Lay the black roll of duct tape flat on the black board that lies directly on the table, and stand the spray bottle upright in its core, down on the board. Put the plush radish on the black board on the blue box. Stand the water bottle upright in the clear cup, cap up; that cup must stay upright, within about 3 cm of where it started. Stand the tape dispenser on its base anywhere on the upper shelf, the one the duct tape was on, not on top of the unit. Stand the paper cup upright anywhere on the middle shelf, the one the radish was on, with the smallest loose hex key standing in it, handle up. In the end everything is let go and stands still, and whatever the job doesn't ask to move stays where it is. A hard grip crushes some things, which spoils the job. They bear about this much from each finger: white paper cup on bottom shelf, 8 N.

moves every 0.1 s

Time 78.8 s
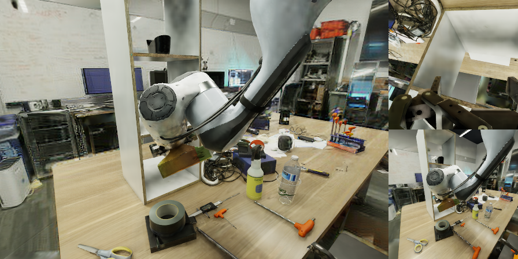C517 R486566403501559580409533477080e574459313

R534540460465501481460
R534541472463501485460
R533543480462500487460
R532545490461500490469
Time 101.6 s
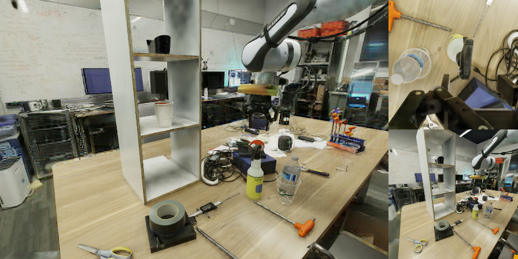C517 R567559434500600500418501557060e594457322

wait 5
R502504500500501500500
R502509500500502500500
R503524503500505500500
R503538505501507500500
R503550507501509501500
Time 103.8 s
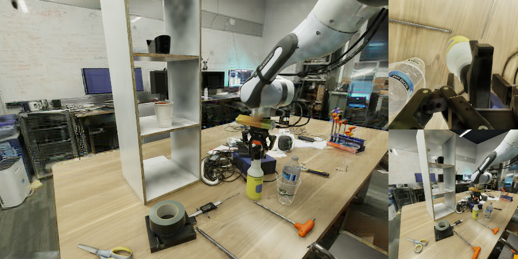C517 R568589436500600498423501564049e592464336

R501502500502502500460
R501502499502502500460
R500501499502501500467
R500501498501501500468
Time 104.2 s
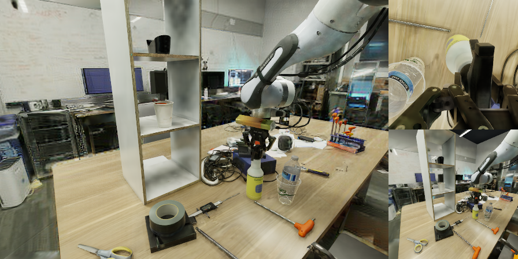C517 R568589437500600500424500565033e592463336

R500501498501500500468
R500501498
hold
hold
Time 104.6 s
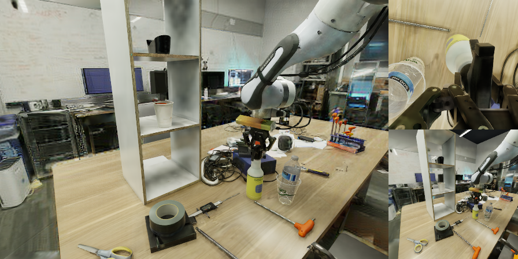C517 R568589436500600501424499565033e592463335

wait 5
R500496500
R500491500
R493480497
R486469494
R463462484
R442456474
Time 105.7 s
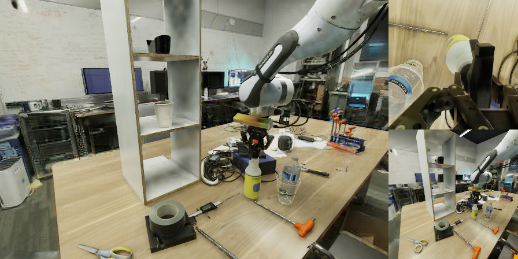C517 R566588435500600501424499565033e591462334

R425455466
R417456460
R418459457
R422460458
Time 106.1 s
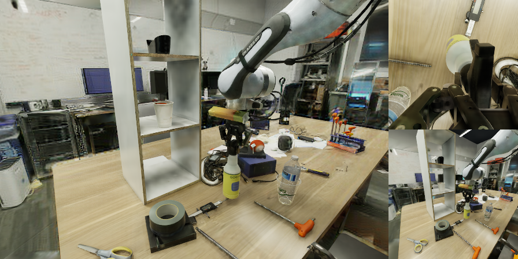C517 R537578423498600500424498565033e587459326

R425462458500500498490
R427462460
R427461461500499497490
R426461463501499497490
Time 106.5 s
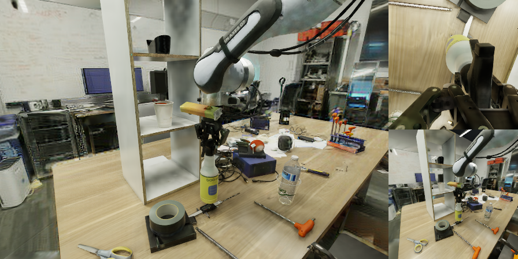C517 R513572408498600499423499564033e583458322

R426463464501499497490
R426466464501499497490
R429474467501499497490
R431482470501499497490
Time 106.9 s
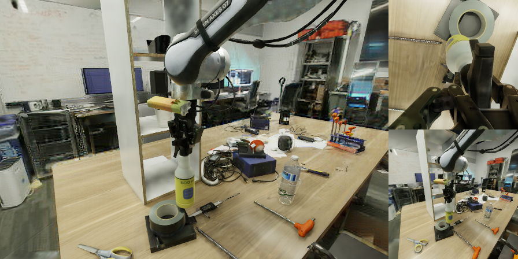C517 R491566393498600499422499562033e578459319

R442496479
R452506487
R470505499
R483499507
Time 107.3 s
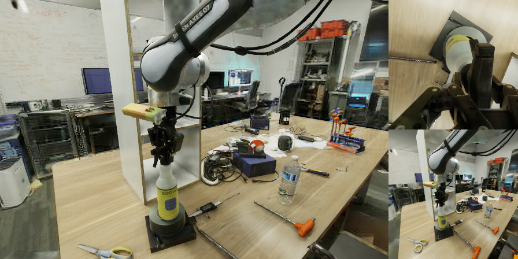C517 R479570385500600498421501562033e572462322

R490491512
R493486513
R494484512
R495484511
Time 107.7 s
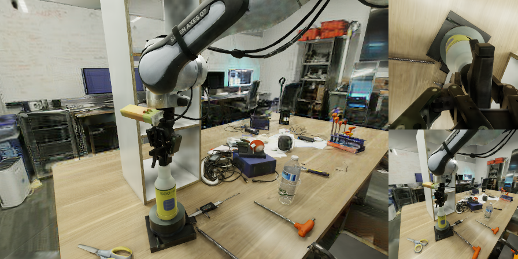C517 R477570387500600499422500562033e571463323

R496487508
R498491505
R499497502
hold
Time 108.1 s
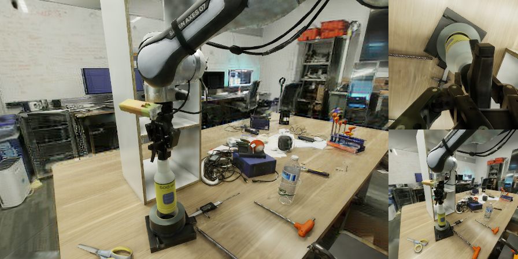C517 R476567389500600500422500563033e571463323

R500502499
R500502498
hold
hold
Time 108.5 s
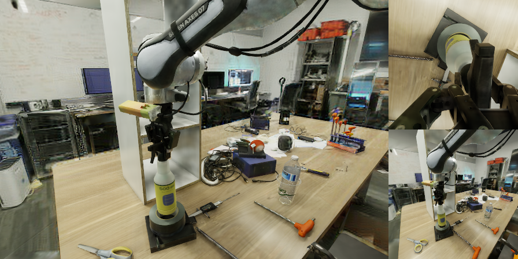C517 R476567389501600500422501562033e571463324

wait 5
R501501501
R500503502
R500505504
R500508505
R499508505
R499507504
R498505504
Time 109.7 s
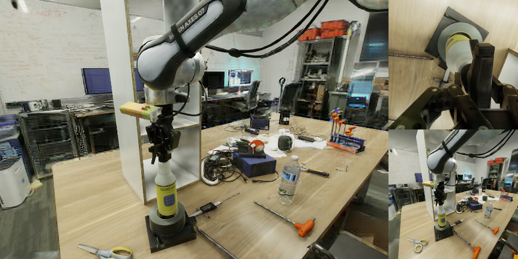C517 R477568389501600499422501563033e570464324

R497504504
R497503504
R497503504
R497503504
R497502503
R498501503
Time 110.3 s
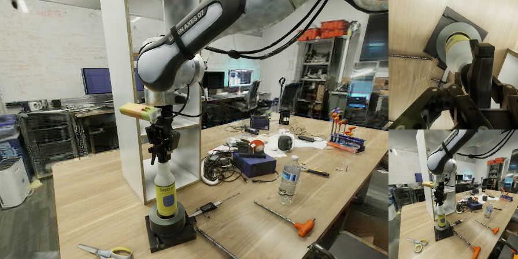C517 R476569389501600500422501563033e570464325

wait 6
R500501499
R500503499
R500505499
R500508499
